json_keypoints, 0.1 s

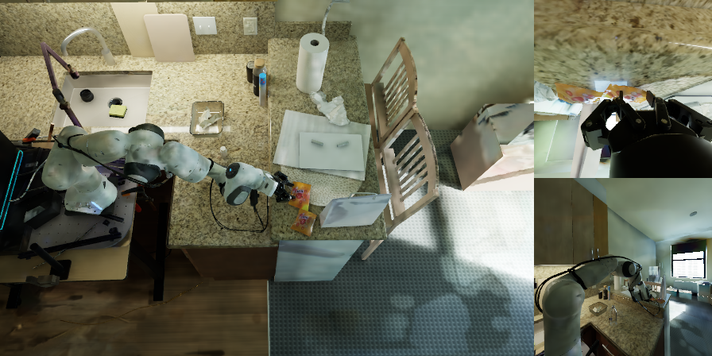R 850 -38 143, 72 2 -70, -1 100 2, 57. Camera 691 -721 1641, 3 45 -89, 100 -5 1
{"arm": {"points": [764.3, -40.7, 226.4, 850.9, -76.1, 142.0, 849.8, 0.4, 143.5]}}

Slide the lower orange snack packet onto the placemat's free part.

{"arm": {"points": [767.9, -42.1, 221.9, 853.0, -78.0, 136.3, 851.3, -1.7, 136.6]}}
